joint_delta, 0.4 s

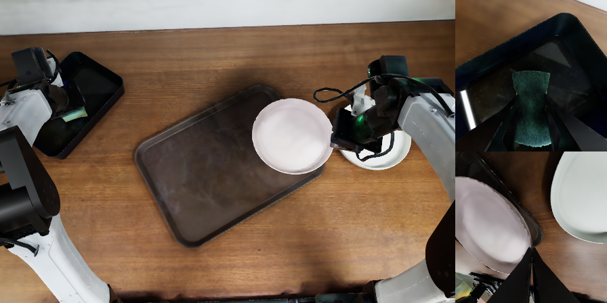R joints -3 101 74 -58 -15 16, 343 -219 104, 9 26 -96, -27 -92 -27, 3. L joints 17 127 90 -21 -3 -5, 513 417 45, 48 20 -85, 41 -91 1, 37. Camera 69 26 789, 36 -1 -93, -4 -100 -1

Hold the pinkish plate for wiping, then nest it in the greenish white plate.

R382551559448482394497 L497530487552467467497
